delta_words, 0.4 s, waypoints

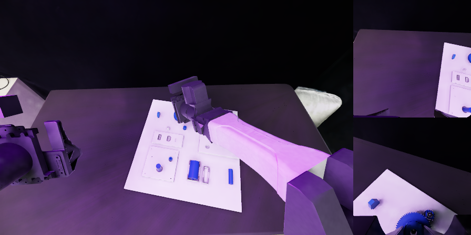R 20 507 329, -34 63 70, 90 0 44, 30. L -254 323 100, -6 68 73, 100 0 8, 74. Camera 554, 0 85 52, 100 0 0

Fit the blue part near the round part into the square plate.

R down 7 tipnear 3 tipright 1 close 30 L right 0 tipaway 0
